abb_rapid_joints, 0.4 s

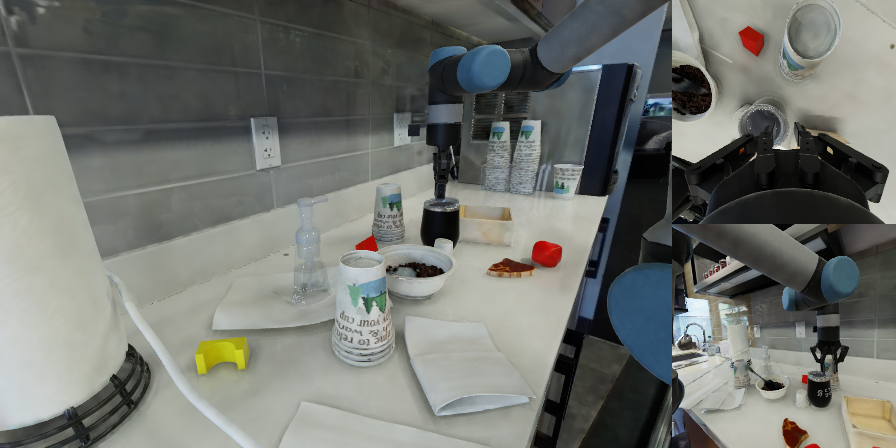R joints -207 -80 105 -114 -90 -66, 531 -116 138, 0 0 -100, 63 -77 -1, 30. Camera 74 542 316, 76 -57 -31, -61 -79 -4
MoveAbsJ [-206.7,-80.4,104.9,-114.3,-89.8,-66.1], vmax, fine, tool0;
g_MoveTo 29.8;

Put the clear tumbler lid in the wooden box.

MoveAbsJ [-206.7,-80.6,105.0,-114.2,-89.8,-66.1], vmax, fine, tool0;
g_MoveTo 0.0;
